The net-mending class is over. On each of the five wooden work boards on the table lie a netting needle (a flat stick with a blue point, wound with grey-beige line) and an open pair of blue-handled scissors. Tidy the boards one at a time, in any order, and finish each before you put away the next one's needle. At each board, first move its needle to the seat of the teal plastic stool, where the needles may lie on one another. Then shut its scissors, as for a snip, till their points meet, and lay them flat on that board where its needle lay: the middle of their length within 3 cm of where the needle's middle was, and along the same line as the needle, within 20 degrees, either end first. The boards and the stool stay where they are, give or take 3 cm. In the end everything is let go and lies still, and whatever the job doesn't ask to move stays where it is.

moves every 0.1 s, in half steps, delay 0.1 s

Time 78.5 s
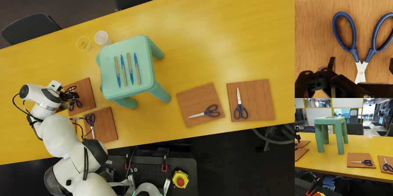C576 R319738282501600500404501471084e407634209

R497502501499502502460
R497502501499504502460
R497502501499504502460
R497502501499504502460
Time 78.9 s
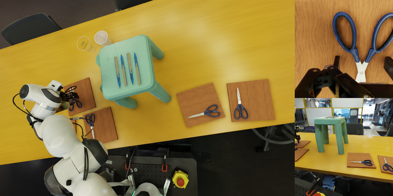C576 R320738283501600500404500471061e407634209

R496502499499504502460
R496502499499504502460
R498502499500504500460
R501504498500502500469
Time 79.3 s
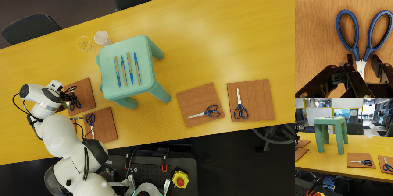C576 R319738283499600500404499472025e407634209

R503506499500502500476
R503504499500500500476
R505494498500500500476
R508484497
R528472500
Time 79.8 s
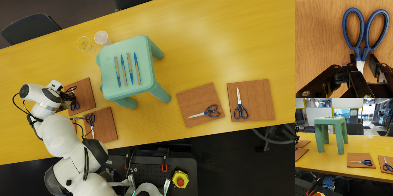C576 R319738283499600500404499473024e408633209

R546458503
R576456508
R601460510
R609476507
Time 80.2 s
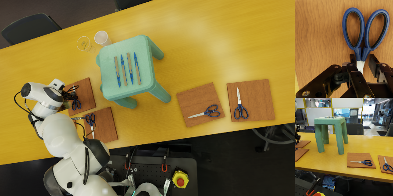C576 R327735285499600500403499475024e413628210

R606492504
R578506497501492498490
R553512495501492498490
R526510493503490499490
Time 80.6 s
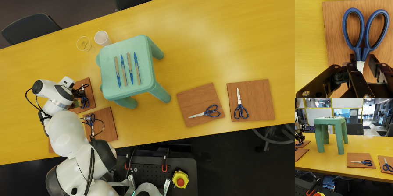C576 R341737285500600498403499477024e421622211

R511506498503490499490
R506500502503490499490
R506500502503490499490
R506500502503490499490
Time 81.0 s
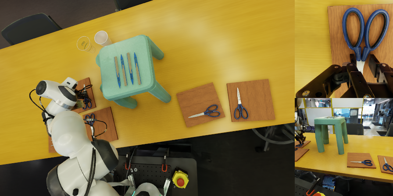C576 R342738285499600498403498476024e422621211

R506500502503492497490
R506500502503492497490
R506500502501492496490
R506500502501492496490
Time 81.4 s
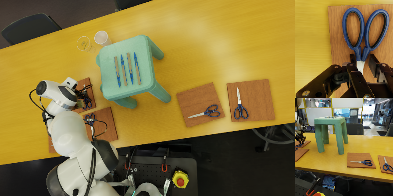C576 R342738285499600499403498475024e422621211

R505500504501494496490
R507500505
R507500505
R507500505
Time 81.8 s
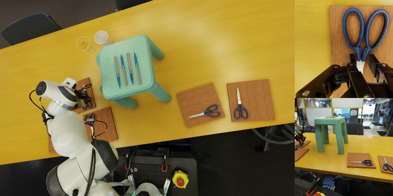C576 R342738285499600499404499473024e422621211

R507500505
R507500505
R507500505
R505500504
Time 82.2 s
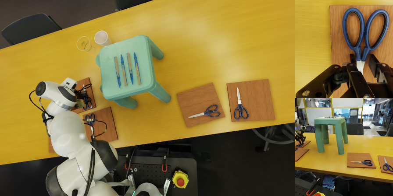C576 R342738285499600499404499472024e422621211

R505498504501500498518
R505496504500500500518
R503496503500500500518
R498494499499502502510
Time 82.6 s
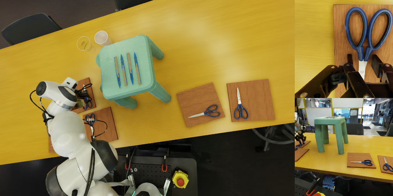C576 R344738286501600500404501472041e422621211

R489484496
R485474494
R479452488
R472430479499500504500
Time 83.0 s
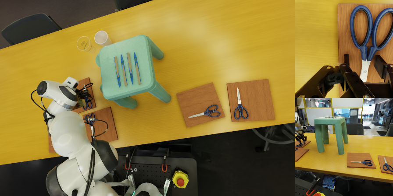C576 R345738286501600500404502472042e422620210

R445424447499484504529
R421426414497470503529
R400442385497438503526
R391458371497414503516
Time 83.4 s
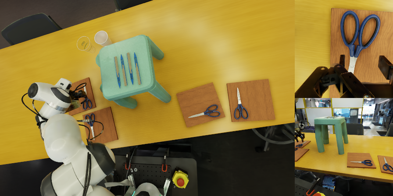C576 R337729279502600500409502459064e421616208

R390472366497392503507
R391478369497378503500
R392482373496372505500
R390484377496368505500
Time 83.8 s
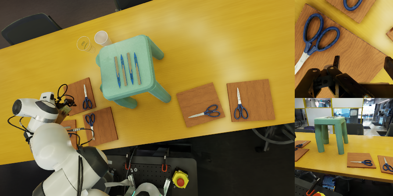C576 R323727259503600501447502415071e417613204

R390490383495384507500e464512488
R392498391495400507500e459520491
R398506403495430507500
R403512412495452507500
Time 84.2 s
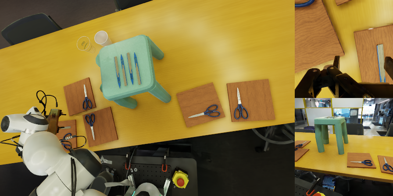C576 R310728242504600502500502400071e411614202

R419524433495474507500
R429534452495486509500
R443540476495496509500
R452542492494500511500
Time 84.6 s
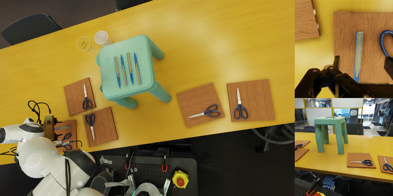C576 R304733232505600502512501401071e407617201

R456534503496502511500
R456524505496502511500
R456510505498504512500
R454498504498502512500
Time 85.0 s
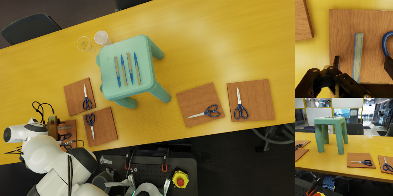C576 R305738232506600501512500401071e405620202

R454496502498502512500
R455496500498502512500
R455494500498502512500
R457494501498502512500
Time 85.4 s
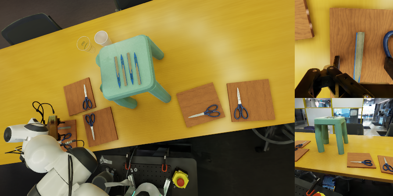C576 R303738232505600501512500401071e405621202

R463496501498502510500
R475498499497502507500
R486498497
R493498495
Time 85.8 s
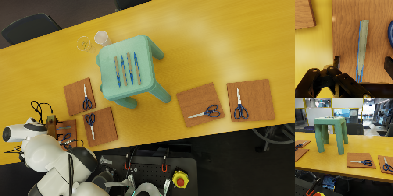C576 R299738233501600501512501401071e404622202

R500498496
R501496496
R505498498
R504498500
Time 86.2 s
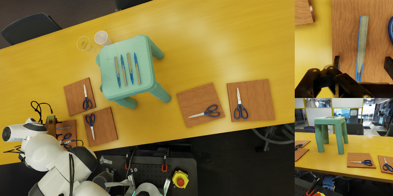C576 R298738233500600500512500401071e404623202

R506498500
R505500498
R505500498
R504500495
R504500495
R504500495
R503500497
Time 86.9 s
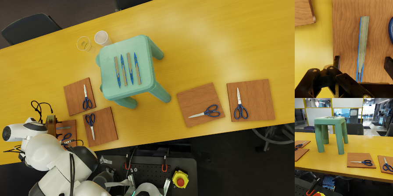C576 R298738233500600500511500401071e404623202

R505500498
R503498499
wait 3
R503498503501502498460
R504500506501504498460
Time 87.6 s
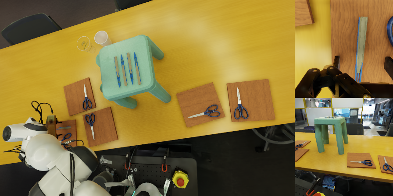C576 R299738232500600499511499401067e404623203

R504500506501504498460
R502502505501502498460
R502502505501502498460
R500502504501502498462
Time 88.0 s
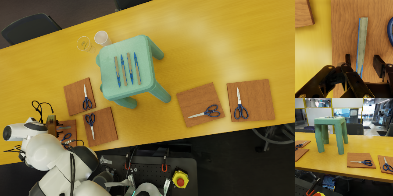C576 R299738233500600499511499401029e404623203

R500502504501502498472
R501502503501502498481
R501502503501502498489
R501502503501502498489
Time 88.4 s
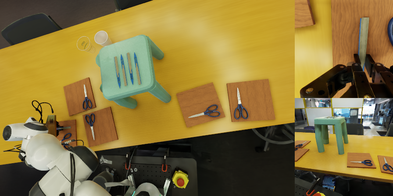C576 R299738233500600499511499401011e404623203

R501486503501502498489
R501470503
R510436508
R520404514
R549370529502506501490
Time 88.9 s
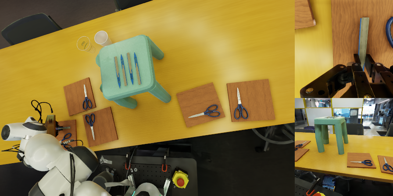C576 R299734233500600498509498400011e406620202

R579350541503510499490
R610346548503518499490
R628350551503526499490
R638360552505534498490
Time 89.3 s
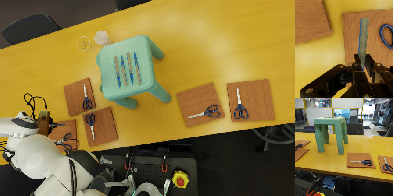C576 R309712242499600497499497400011e416609200

R644368550505542498490e591380430
R647374552506550496490e581388417
R648378550506556496490
R651380553507562494490
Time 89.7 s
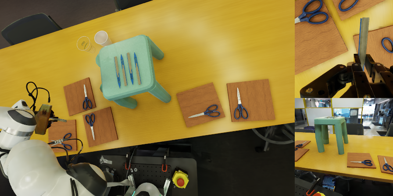C576 R328693252498600497476496403011e428595193

R652384556507568494490
R651390557506570496490
R651394559506572496490
R655402561506572496490
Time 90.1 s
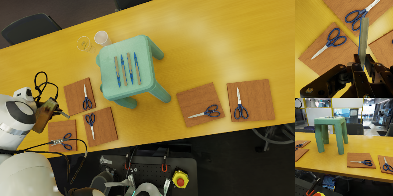C576 R348676262498600497445497416011e436585183

R656406563504574495490
R657410566504572495490
R654412567504570495490
R652416573503566497490
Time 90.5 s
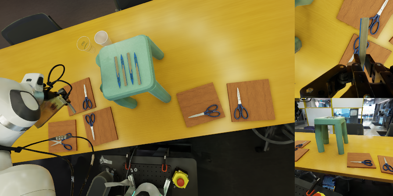C576 R372664272499600498419498441011e440580176

R651418575503562499490
R652428579503556499490
R651434581503550499490
R647450579502540501490
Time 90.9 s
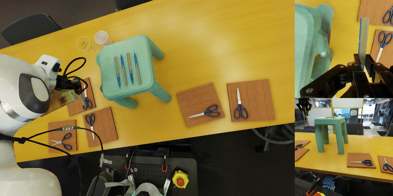C576 R395653284500600499406500467011e444579174

R641460579500534500490
R625484575499524502490
R613502575499516502490
R587530565500508500490
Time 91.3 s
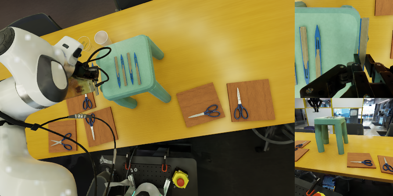C576 R416648293499600499402499481011e448581177

R567548553
R540554536
R521550529
R512540526505496498490
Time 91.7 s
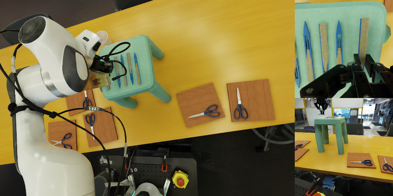C576 R423655297498600497401498484011e451583181

R512532519505496498490
R511522517506496496490e494500500
R513514516508496497490e493498497
R511508517508496497490
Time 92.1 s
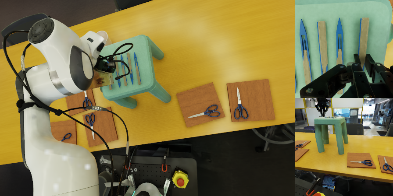C576 R424658298499600497401498484011e451584183

R506504513507496498490
R507504511505496498490
R507502509505496498490
R506502507505496498490
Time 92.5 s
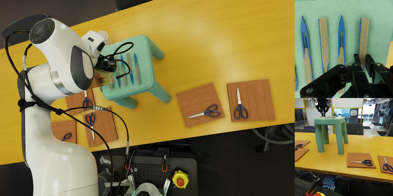C576 R424658299499600498401499483011e451584183

R505502504
R504500500
R503500497
R503498497
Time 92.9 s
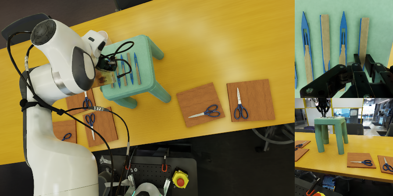C576 R424659300499600499402499482011e451584183

hold
hold
hold
hold
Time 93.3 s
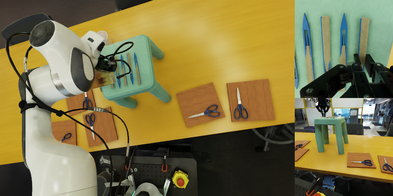C576 R424659300500600500402500482011e451583182

hold
R499500502500502500514
R499500502500502500512
R499486502500502500511
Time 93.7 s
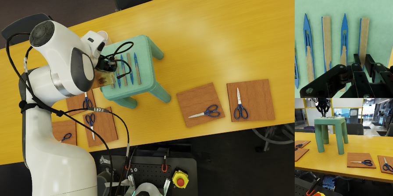C576 R425659300500600500402500482020e451583182

R499472502
R479448488499500502540
R461428472499500502540
R416438438497494501540
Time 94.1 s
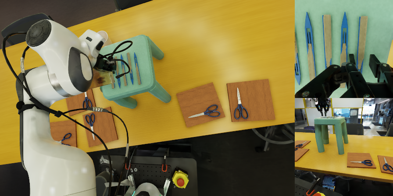C576 R424655300501600501402501481035e449582180

R380454410495490502540
R355486387495482502540
R349514374494478500530
R354536372496470500522
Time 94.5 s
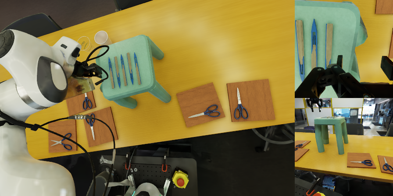C576 R404650288500600501404501470071e445579173

R358548378497464501513
R365560382497456501500
R368564386499448502500
R368570390499442502500
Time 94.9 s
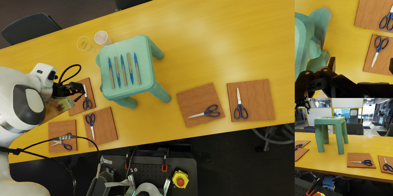C576 R382658270501600500413501451084e440576166

R368572392499438504500
R369576395499436504500
R370578397499434504500
R370584402499432504500
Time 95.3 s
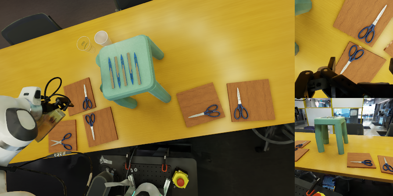C576 R362669254501600500433501426084e436576164

R369588405497432501500
R367596411497432503500
R362600413497434503500
R360606417494436504500
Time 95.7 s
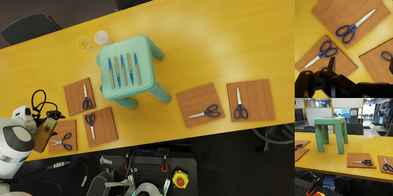C576 R344683239503600502462503407084e432578167

R360610419494440504500
R359614421492444505500e438566601
R358616423492450505500e427578596
R362618430492458505500
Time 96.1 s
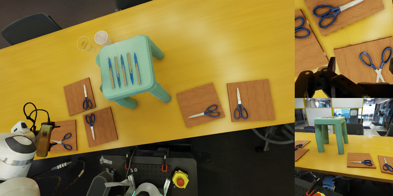C576 R327700224502600502492503400084e425585178

R366622436494464504500
R377622447494474504500
R385622452494484504500
R402614465495494502500
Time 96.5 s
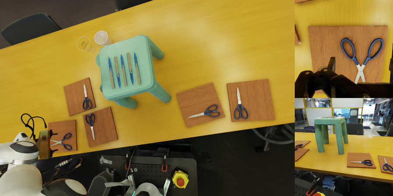C576 R312717213501600502511502401084e414595186

R415606476
R435592490497506503500
R451580501497508503500
R465562508497508503500
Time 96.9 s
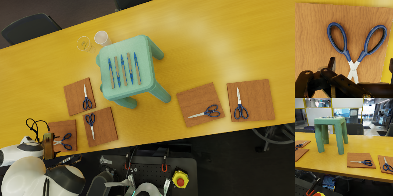C576 R304732208502600500515500401084e406605191

R472546511499508502500
R476526512499508502500
R477512510499508502500
R477504509499508502500
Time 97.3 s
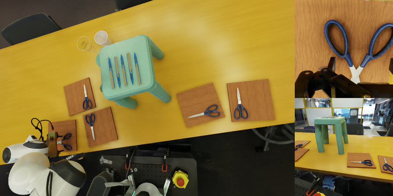C576 R304738209501600500515500401084e403609193

R478502507499508502500
R480502507499508502500
R481504506499508502500
R483504504499508502500
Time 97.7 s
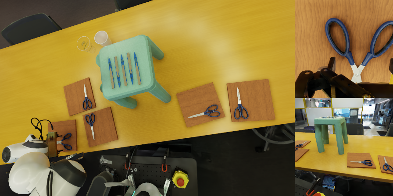C576 R302737209501600500513500401084e403610193

R489506502
R495504502
hold
hold
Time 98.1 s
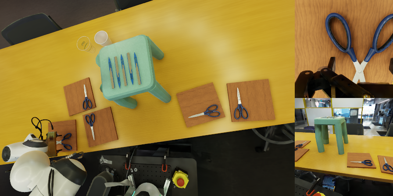C576 R301738210500600499511499401084e402611193

R503498499
R504496500
R504496500
R504496500
R504498500
R504498500
R504498500
R504498500
R504498500
R504496500
R503496499
R503496499
R503496499
R503496499
R503498499500500500460
R504498500500502500460
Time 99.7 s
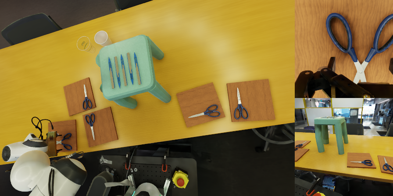C576 R301738210500600500510500401081e402611194

R504500500500502500460
R505502498500502500460
R504502500500502500460
R504502500500502500460
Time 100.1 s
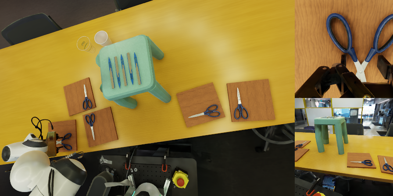C576 R301738210500600500510500401042e402611193

R504502500500502500460
R504504500500502500468
R504506500500500500477
R502506501500500500477
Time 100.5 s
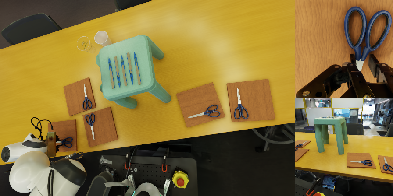C576 R301737210500600500510500400024e402611193

R503496503500500500477
R502486505
R499472525
R496460544
R491460576
R484464599
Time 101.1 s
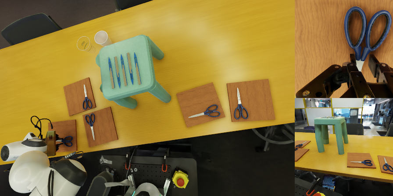C576 R302735215501600502508502400024e403610194

R479484601496494500490
R474504597493494502490
R470528572493494502490
R468542550490496503490
